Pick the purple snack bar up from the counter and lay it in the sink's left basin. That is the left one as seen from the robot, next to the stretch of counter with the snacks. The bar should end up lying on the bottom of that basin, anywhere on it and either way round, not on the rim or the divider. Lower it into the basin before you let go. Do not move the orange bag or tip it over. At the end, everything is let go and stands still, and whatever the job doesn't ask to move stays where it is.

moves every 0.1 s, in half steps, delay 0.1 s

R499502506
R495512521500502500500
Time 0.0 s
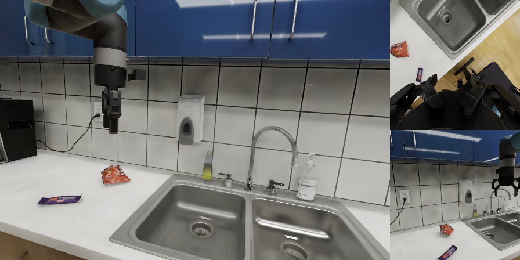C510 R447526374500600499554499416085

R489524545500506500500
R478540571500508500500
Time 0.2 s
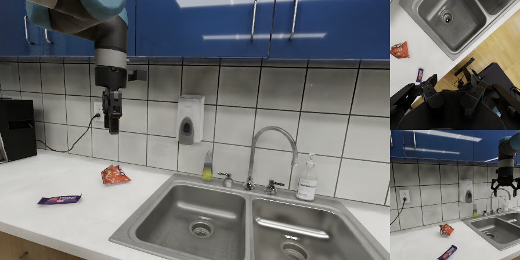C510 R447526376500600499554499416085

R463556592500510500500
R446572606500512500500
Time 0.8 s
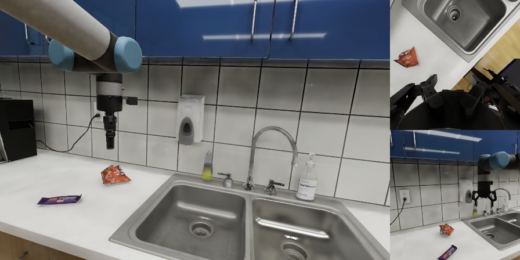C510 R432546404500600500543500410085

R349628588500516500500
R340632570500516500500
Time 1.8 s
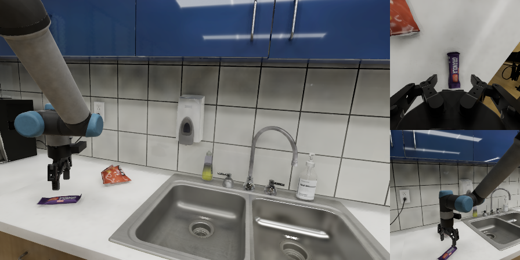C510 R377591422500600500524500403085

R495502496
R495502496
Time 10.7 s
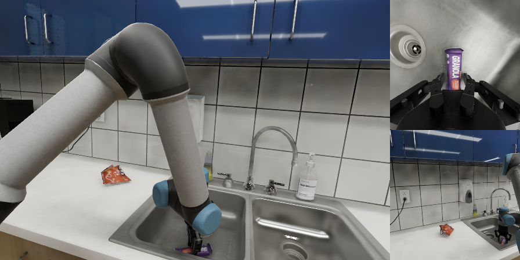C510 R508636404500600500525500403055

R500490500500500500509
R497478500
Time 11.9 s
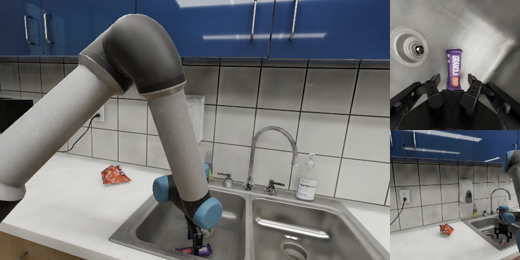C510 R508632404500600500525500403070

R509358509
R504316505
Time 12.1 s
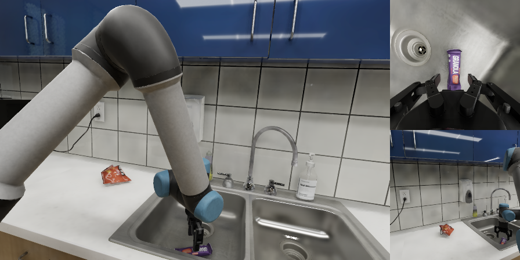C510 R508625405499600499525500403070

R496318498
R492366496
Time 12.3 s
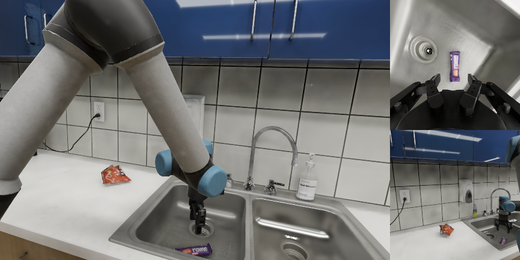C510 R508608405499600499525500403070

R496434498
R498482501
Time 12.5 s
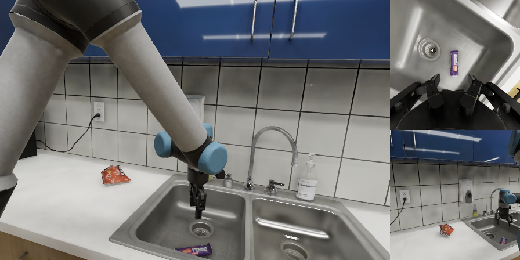C510 R508597404499600500525500403070

hold
hold
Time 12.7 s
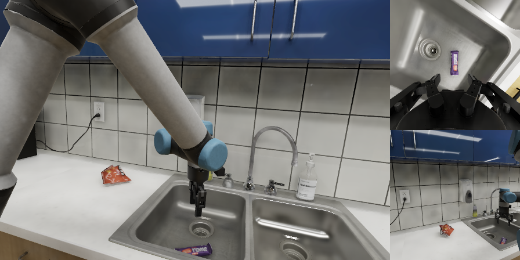C510 R507596404500600500525500403070

hold
hold
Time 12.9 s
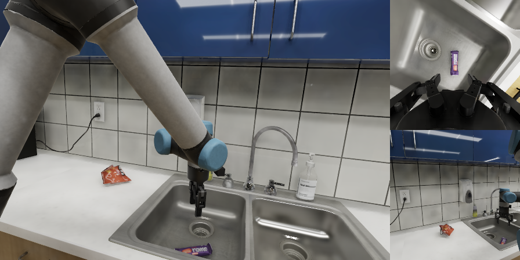C510 R507596404500600500525500403070

hold
hold
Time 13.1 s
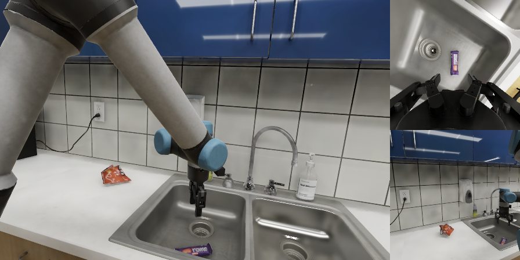C510 R508596404500600500525500403070

hold
hold
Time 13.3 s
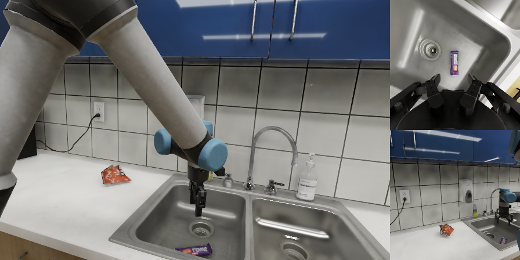C510 R508596404500600500525500403070

hold
hold
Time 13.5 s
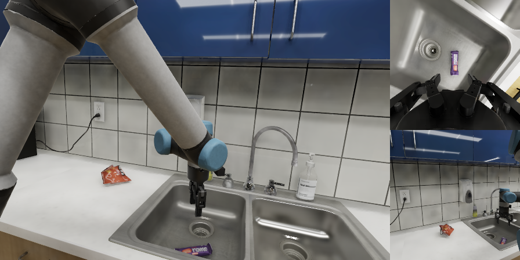C510 R508596404500600500525500403070

hold
hold
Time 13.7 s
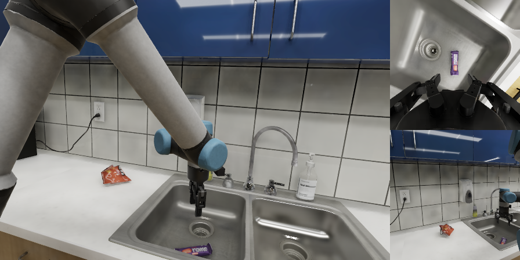C510 R507596404500600500525500403070

done
